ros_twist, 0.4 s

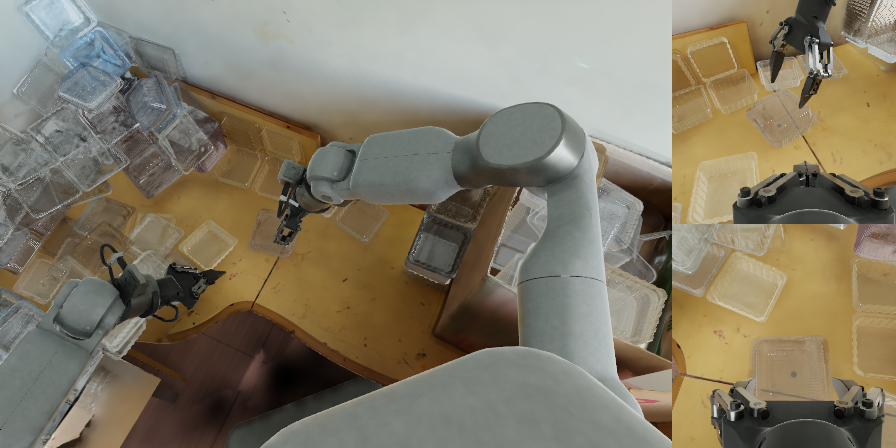R 587 -61 83, 23 35 -91, 83 -56 0, 88. L 505 88 118, 25 -70 -67, -94 -34 0, 0. Camera 99 -9 1080, 40 -15 -90, -35 -94 0

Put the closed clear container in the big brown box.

right_twist: {linear: {x: 0.014, y: 0.021, z: -0.039}, angular: {x: -0.01, y: 0.00, z: 0.02}}
right_gripper: {position: 0.089}
left_twist: {linear: {x: 0.000, y: 0.000, z: 0.000}, angular: {x: 0.00, y: 0.00, z: 0.00}}
left_gripper: {position: 0.000}
